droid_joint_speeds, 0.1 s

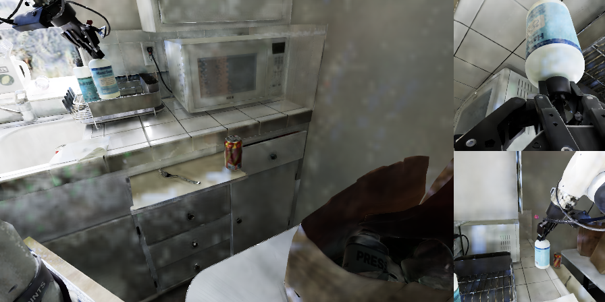R joints -17 -17 54 -120 -10 134 41, 497 344 504, 52 -2 -85, -2 100 -4, 27. Camera 1 -410 576, 76 42 -50, 47 -88 -3

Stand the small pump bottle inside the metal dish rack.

[0.01, 0.40, -0.02, 0.33, -0.13, -0.01, -0.39, 1.00]
